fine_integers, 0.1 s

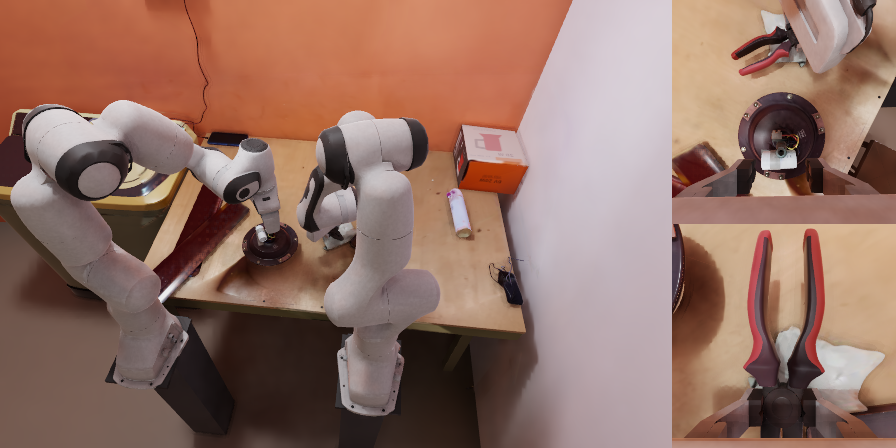R 403 -156 56, -1 0 -100, 79 -61 -1, 28. L 337 38 174, 0 0 -100, -89 -45 0, 44. Camera -473 -244 1138, 64 5 -76, 10 -99 1
40255,-15568,5566,-28165,-13850,92,2832,33686,3845,17395,-26708,16504,47,4414

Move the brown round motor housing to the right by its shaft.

40267,-15819,5578,-28398,-13399,0,0,33684,3850,17068,-26698,16520,39,4406
